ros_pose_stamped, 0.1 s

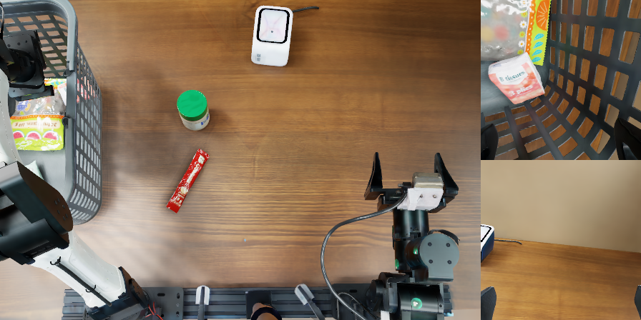R 244 -272 200, 100 -8 1, -8 -98 17, 101. L 454 421 186, 47 4 -88, 87 13 47, 77. Camera 30 29 904, 30 0 -95, -2 -100 -1
right_pose: {position: {x: 0.2444, y: -0.2717, z: 0.2001}, orientation: {x: 0.705, y: 0.030, z: 0.704, w: 0.088}}
right_gripper: {position: 0.1014}
left_pose: {position: {x: 0.4542, y: 0.4209, z: 0.1862}, orientation: {x: 0.637, y: 0.732, z: 0.173, w: 0.169}}
left_gripper: {position: 0.0774}

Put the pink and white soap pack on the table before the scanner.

right_pose: {position: {x: 0.2444, y: -0.2718, z: 0.2003}, orientation: {x: 0.704, y: 0.030, z: 0.704, w: 0.088}}
left_pose: {position: {x: 0.4590, y: 0.4174, z: 0.1407}, orientation: {x: 0.607, y: 0.767, z: 0.139, w: 0.155}}
left_gripper: {position: 0.0779}
